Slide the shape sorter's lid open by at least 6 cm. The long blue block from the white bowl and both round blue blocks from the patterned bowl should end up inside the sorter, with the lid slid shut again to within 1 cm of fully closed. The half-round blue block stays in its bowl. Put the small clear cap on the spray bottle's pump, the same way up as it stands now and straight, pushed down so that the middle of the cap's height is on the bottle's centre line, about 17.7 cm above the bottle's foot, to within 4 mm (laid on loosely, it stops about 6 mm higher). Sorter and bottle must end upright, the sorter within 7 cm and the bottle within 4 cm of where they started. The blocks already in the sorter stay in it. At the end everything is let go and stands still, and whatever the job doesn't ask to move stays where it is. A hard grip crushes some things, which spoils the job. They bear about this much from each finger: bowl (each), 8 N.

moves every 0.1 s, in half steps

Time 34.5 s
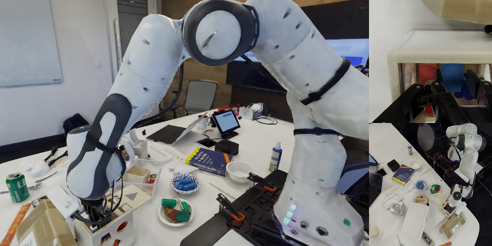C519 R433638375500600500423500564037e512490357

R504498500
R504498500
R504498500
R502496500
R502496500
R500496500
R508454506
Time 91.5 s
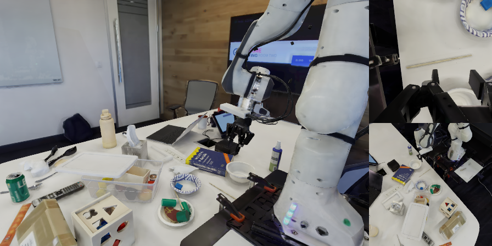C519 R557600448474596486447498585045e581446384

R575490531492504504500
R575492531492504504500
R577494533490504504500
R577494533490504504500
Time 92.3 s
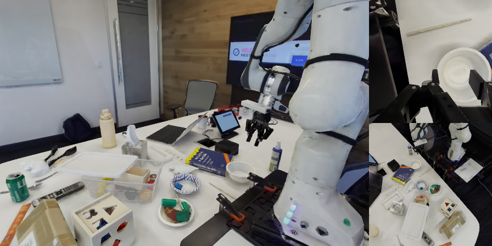C519 R582599462472595486452499588045e581450393

R572494537492506506500
R572496539492506506500
R570494539492506506500
R572494541492506506500
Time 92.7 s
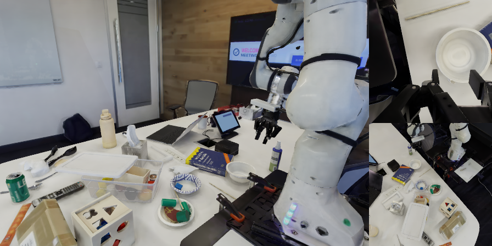C519 R593599468471595486455499589045e580452399

R572494543492506506500
R572494541494506506500
R572494543494506506500
R574492543494506506500
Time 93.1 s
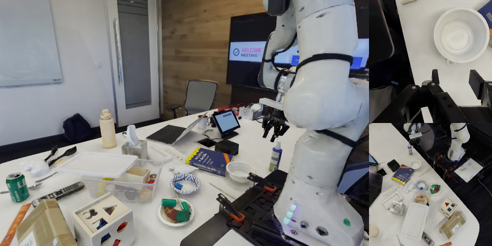C519 R606600476469594487458499591045e581458408

R572490543494506506500
R574490545494506506500
R574490547494506506500
R572490545494506506500
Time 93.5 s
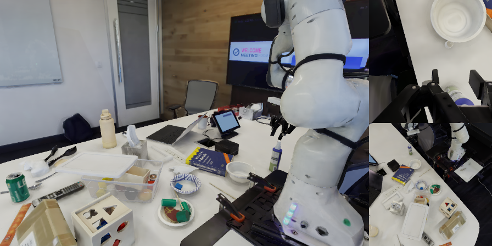C519 R617600482468594487460499592045e583462415

R572490547494506506500
R572490549494506506500
R570490549494506506500
R570492551494506506500
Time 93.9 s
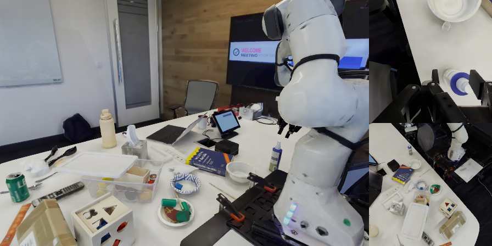C519 R631600490467594488463499593045e588470423

R572492551494506506500
R570492551494506506500
R572500551494506506500
R572508551494506506500
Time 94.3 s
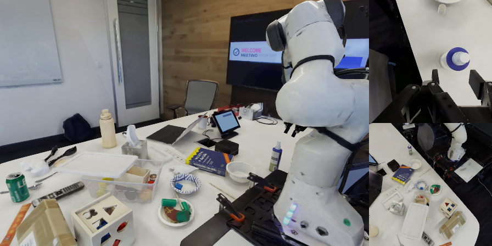C519 R643601497465593488466499594045e595479429

R570512549494506506500
R560532543494506506500
R550548540494506504500
R540554534494504504500
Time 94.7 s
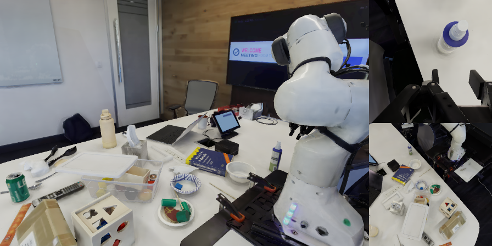C519 R653609503463592489468499595045e603490434

R523564527494504504500
R511566520494506504500
R503562514494506502500
R501538512496506502500
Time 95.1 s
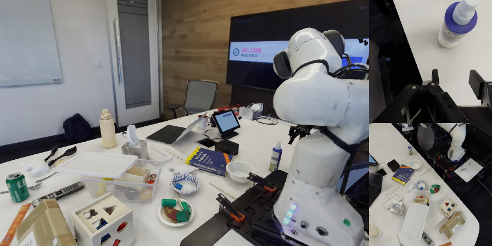C519 R655622504461591488469500595045e608501437

R503528512
R505520514
R505516514
R505514514
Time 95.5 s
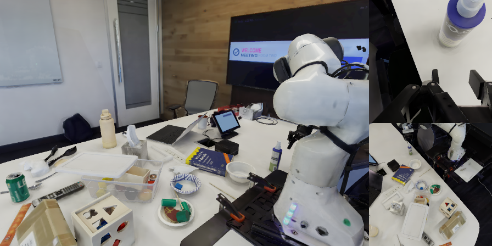C519 R654629504460591487470500595045e609506438

R505510514
R505504514
R507502514
R507500514
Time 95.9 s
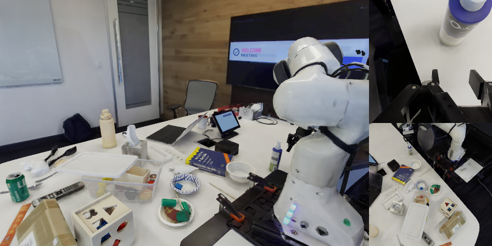C519 R654633504460591487470500595045e610509439

R507498514500506498500
R505498512500506498500
R505492512500506496500
R505486512
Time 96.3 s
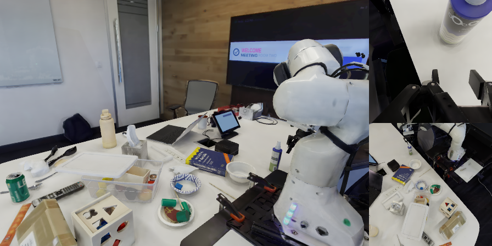C519 R655636504460591488470500595045e611511439

R505482512
R503478512
R503478512
R502480510
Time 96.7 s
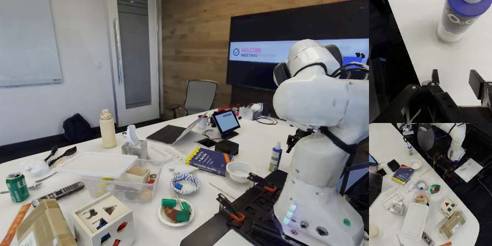C519 R655635505461591489471499596045e610511439

R500482504
R500486500
R500488496
R500492492
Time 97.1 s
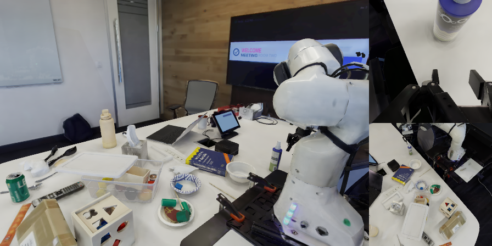C519 R655634507461591490473499596045e610510439

R500496490
R498498490
R498500490
R496500492
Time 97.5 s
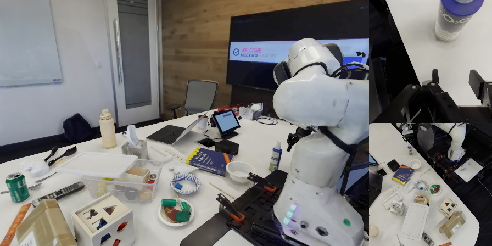C519 R656633506461592489472500596045e610510439

R496498494
R496498498
hold
hold
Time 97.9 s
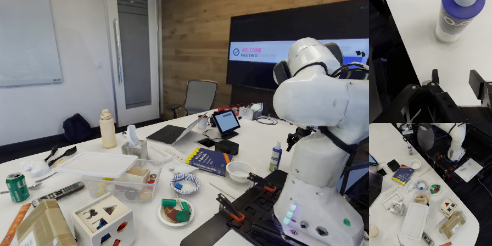C519 R655633506461591489472500596045e610509439

hold
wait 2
R500458500
R498414500
R484376501500498502500
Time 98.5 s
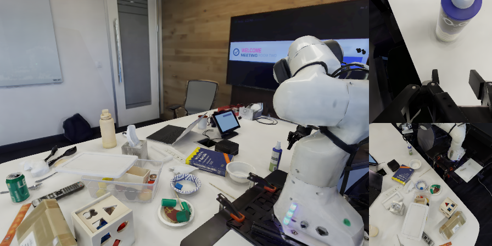C519 R656628506462592488472500596045e609506438

R468352499
R442354500498498504500
R424366497
R412400498498498502500
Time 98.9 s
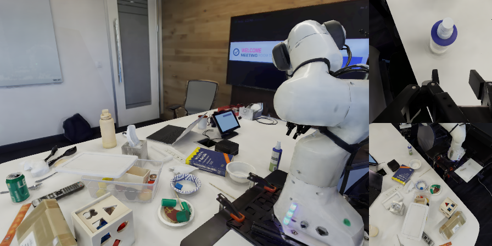C519 R649607508462592488470500595045e604492435

R408428496498498502500
R408458494
R410474496498498502500
R414488500
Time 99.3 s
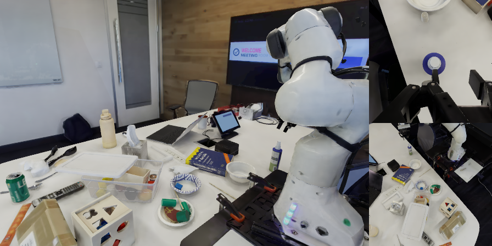C519 R634599508460591486467500595045e596483432

R418496505
R420504509502500496500
R419510513
R419520515502500498500
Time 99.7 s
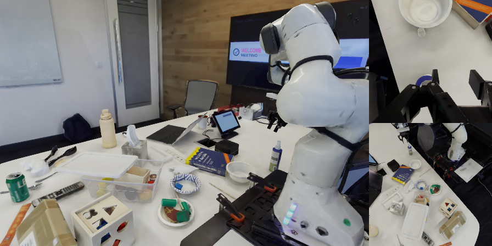C519 R623599508461591484466502594045e590480431

R421526517
R449522518
R461530518506504500500
R469534519506504500500
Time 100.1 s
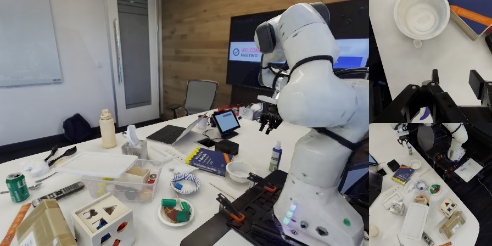C519 R612603508462591482464503593045e586480430

R471538521506504500500
R479530521506504500500
R487534523506504500500
R495536524506506500500
